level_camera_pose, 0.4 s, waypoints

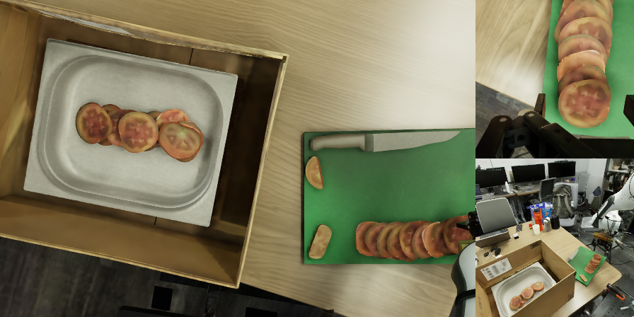R 318 1167 -295, -29 96 -4, -11 1 99, 78. Camera 1256, -6 99 -12, 100 6 0
R580792176471596496489501599078

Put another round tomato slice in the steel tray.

R584798179473596495489502599078
